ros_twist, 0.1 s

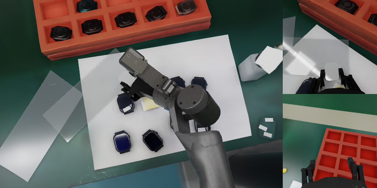R 469 -319 211, 78 25 -58, 29 -96 -2, 72. L 328 388 18, 53 47 -70, 66 -75 0, 31. Camera 120 403 768, 21 -5 -98, -20 -98 1

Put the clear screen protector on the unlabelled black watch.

right_twist: {linear: {x: 0.000, y: 0.000, z: 0.000}, angular: {x: 0.00, y: 0.00, z: 0.00}}
right_gripper: {position: 0.072}
left_twist: {linear: {x: -0.092, y: -0.020, z: 0.093}, angular: {x: 0.00, y: 0.00, z: 0.00}}
left_gripper: {position: 0.027}
